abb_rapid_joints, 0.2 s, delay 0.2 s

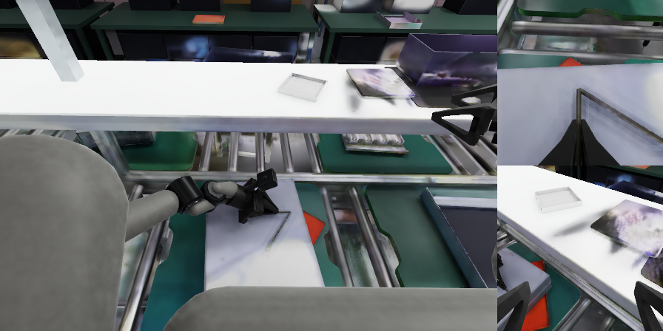R joints 20 45 63 -139 50 53 -60, 464 -314 418, 72 61 -32, 65 -76 0, 89. L joints -18 46 -48 -106 13 7 -44, 433 -8 122, 3 -83 -56, -100 -4 0, 4. Torso joints 699. Base. Camera 64 62 666, 70 0 -71, 1 -100 1
T_ROB_R: MoveAbsJ [20.1,45.1,63.2,-139.3,49.7,53.0,-60.0], vmax, fine, tool0;
T_ROB_R: g_MoveTo 89.1;
T_ROB_L: MoveAbsJ [-18.2,46.3,-47.6,-105.9,13.5,7.3,-43.7], vmax, fine, tool0;
T_ROB_L: g_MoveTo 3.8;
Set_torso [699.2];
Set_base [0.0,0.0,0.0];

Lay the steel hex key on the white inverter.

T_ROB_L: MoveAbsJ [-17.9,45.4,-47.4,-104.7,12.8,6.6,-43.9], vmax, fine, tool0;
T_ROB_L: g_MoveTo 26.2;
